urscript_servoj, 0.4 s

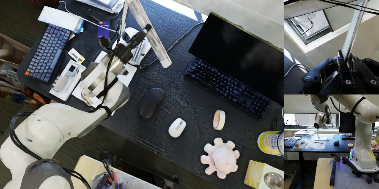R joints 81 51 -56 -109 -100 131 -82, 717 227 309, 92 -37 15, -29 -36 89, 15. Camera 324 84 1044, 19 8 -98, 38 -93 -1
servoj([1.4097, 0.8971, -0.9826, -1.8979, -1.7433, 2.2888, -1.4266])
rq_move(213)

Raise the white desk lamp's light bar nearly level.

servoj([1.4384, 0.8655, -0.9338, -1.9177, -1.5744, 2.2316, -1.6142])
rq_move(255)
